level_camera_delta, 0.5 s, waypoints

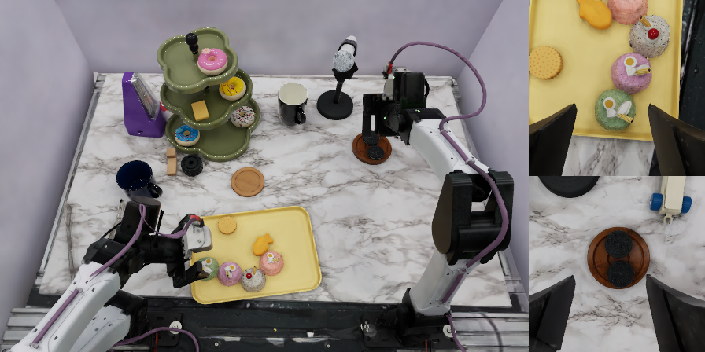R 297 823 639, -3 71 71, 100 0 4, 74. L -136 878 307, 79 58 17, 21 1 -98, 75. Camera 955, 0 86 51, 100 0 0

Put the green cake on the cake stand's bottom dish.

R500500500500500500501 L501551498500500501499
